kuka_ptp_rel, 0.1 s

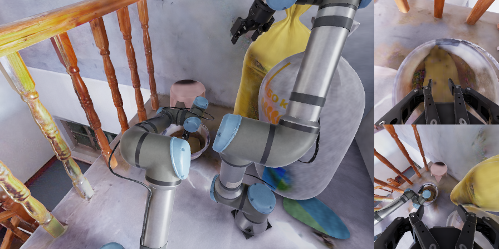R joints 46 -100 42 -50 -69 -43, 373 -354 722, 48 3 -88, 3 -100 -2, 87. L joints -127 -126 -77 -66 109 -98, 538 -166 109, 22 26 -94, 86 -50 7, 46. Camera -278 136 997, 69 -28 -67, -37 -93 0

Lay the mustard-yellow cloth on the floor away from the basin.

L: PTP_REL {A1 -0.01, A2 -0.07, A3 -0.03, A4 0.13, A5 0.00, A6 -0.01}
L: GRIP(46.1)
